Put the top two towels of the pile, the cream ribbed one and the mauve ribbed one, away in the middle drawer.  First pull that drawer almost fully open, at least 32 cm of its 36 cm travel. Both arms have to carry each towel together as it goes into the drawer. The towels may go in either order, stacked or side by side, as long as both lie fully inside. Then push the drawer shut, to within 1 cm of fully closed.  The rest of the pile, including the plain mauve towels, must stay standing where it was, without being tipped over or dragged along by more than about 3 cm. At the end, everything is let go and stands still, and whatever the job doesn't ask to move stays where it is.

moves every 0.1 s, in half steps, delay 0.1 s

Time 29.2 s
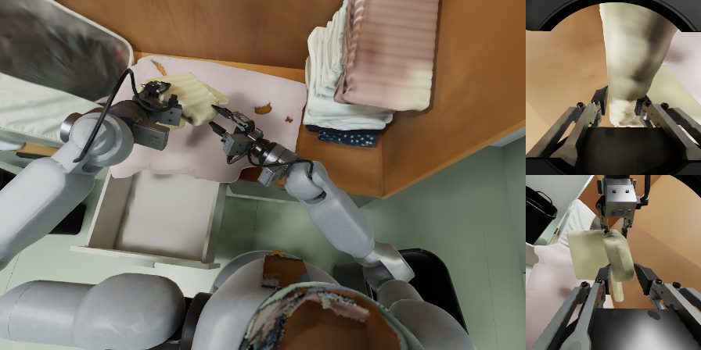C573 R466653345419500559540426554042e587695246 L438654362509563578467575443038e372616236

R457546482480486507490 L448536465482488509490
R473532490486492505490 L467520478490492505490
R475532483486494505490e508496508 L470522472490492505490
R470538474482492505490e512494507 L466528460486490505490
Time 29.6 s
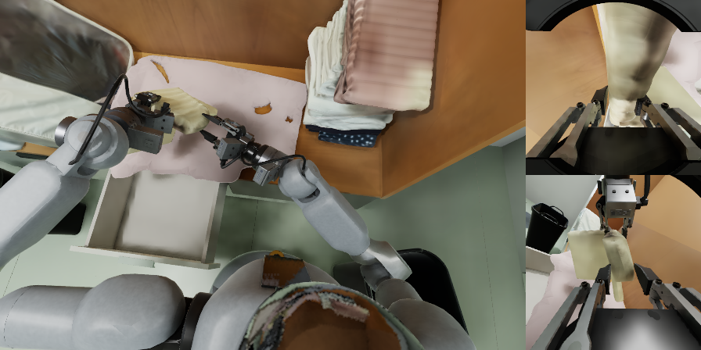C573 R459659341415503553538433564042e586694247 L429661356500570571469568433038e372613233

R466544468480488505490 L461536452482490505490e503462476
R479530479486492503490 L476520469488494503490e503470484
R483528475486494503490 L480520465490494503490
R480534463482494501490e508500496 L477526453486494503490
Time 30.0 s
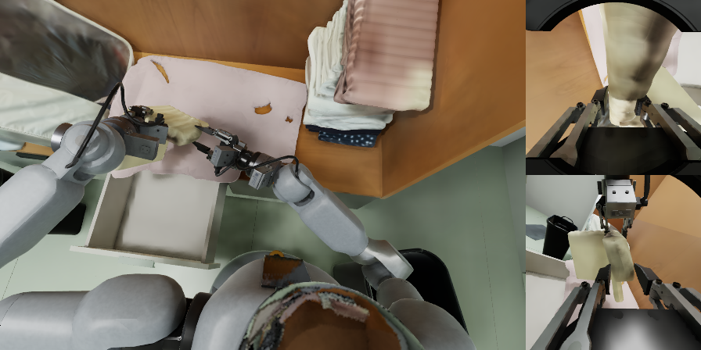C573 R454664335412505547535441573042e586694248 L423667348494577563471560425038e373608229

R475540455478492501490e510500493 L473532443482492503490
R486526471488494501490 L484518465490496501490
R488528469488496501490 L486518461490496501490
R483534457482494501490 L481526449486494501490
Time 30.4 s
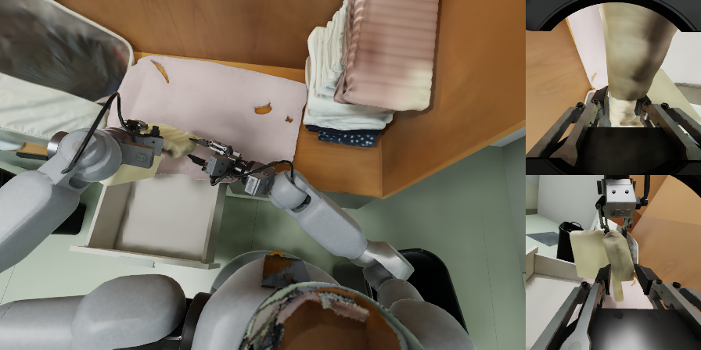C573 R450670328410509542532449580042e587694247 L418673339491583555475551418038e374603224

R479538449480492501490e505502488 L478530439482494503490
R486526469486496501490e512498499 L486518461490496503490
R488528467486496501490 L488518461490496501490e511468481
R486534459484494501490 L483526451486494501490e513462479
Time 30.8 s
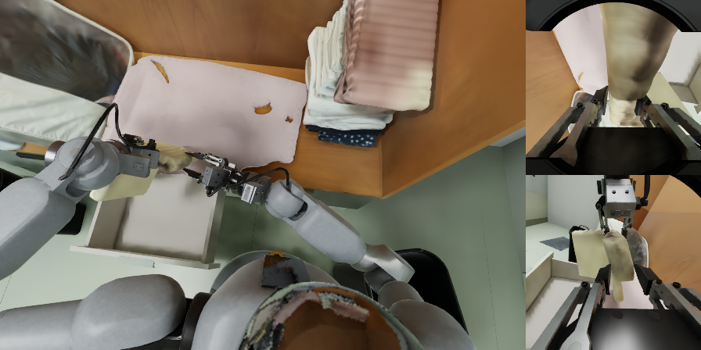C573 R446675319408513538529458586042e588695244 L414679329488588546478542412038e375598220

R481540451480492501490 L479534441482494501490
R486530469486496501490 L486520463490496501490
R488536471486496501490 L488526467488498501490
R486548467482496501490e506500492 L486540461484496501490
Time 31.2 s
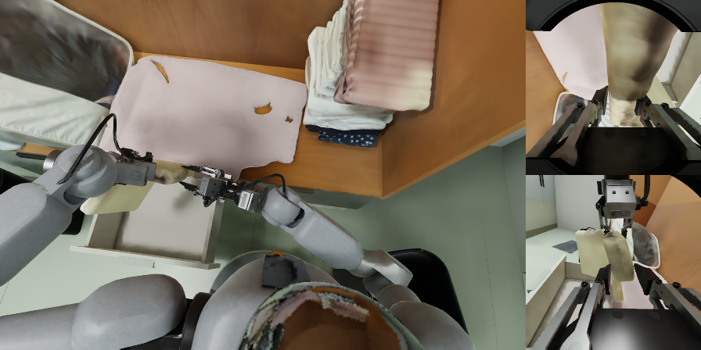C573 R443680311407516533526467591042e587696241 L411685319486592536481533408038e377592217

R484558459476494499490e506500492 L481552451480494499490
R489542475484496499490 L488532471488498501490
R493546484486498499490 L493538480490498501490
R491562484482498499490 L491554480486498499490
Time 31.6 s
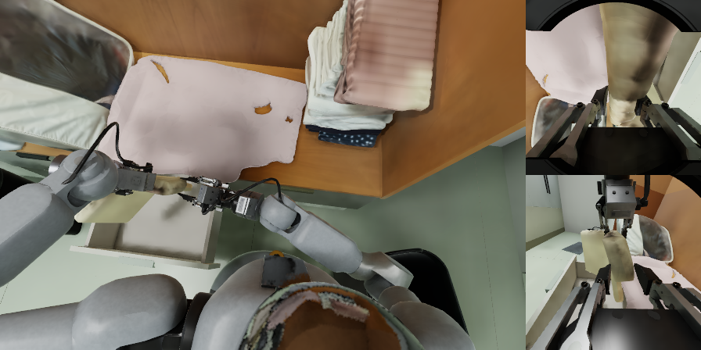C573 R441688305406519528523477595042e588696240 L408694311485596525484523404038e377592219

R491574480478496499490 L491568475480498499490
R493552488484498501490e502500498 L493542486488500499490
R498554498488500499490e504498502 L498544498492500498490e494518532
R500568504488500499490 L500558504492500498490e490534543
